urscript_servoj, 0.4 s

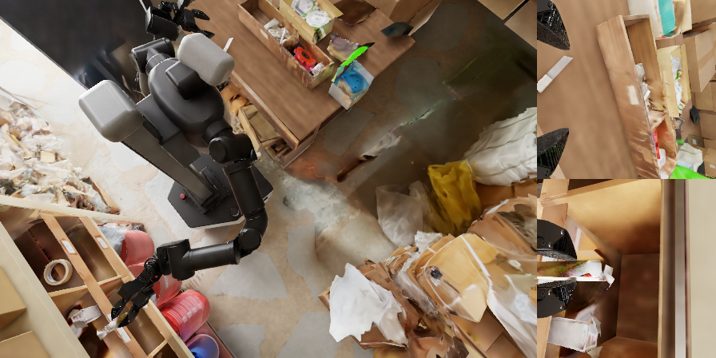R joints 44 -66 120 -99 83 5 42, -682 -405 1110, -95 -19 -27, -20 98 1, 24. L joints 12 15 45 -131 -18 54 -81, 374 445 990, 74 -32 -59, -38 -92 1, 92. Camera -106 -552 2208, 15 18 -97, 76 -65 0
servoj([0.7646, -1.1510, 2.0924, -1.7296, 1.4566, 0.0939, 0.7329]) # right
rq_move(190) # right
servoj([0.2113, 0.2648, 0.7860, -2.2874, -0.3165, 0.9497, -1.4137]) # left
rq_move(0) # left

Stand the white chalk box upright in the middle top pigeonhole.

servoj([0.8524, -0.9766, 2.1039, -1.4357, 1.3660, 0.1511, 0.5780]) # right
rq_move(206) # right
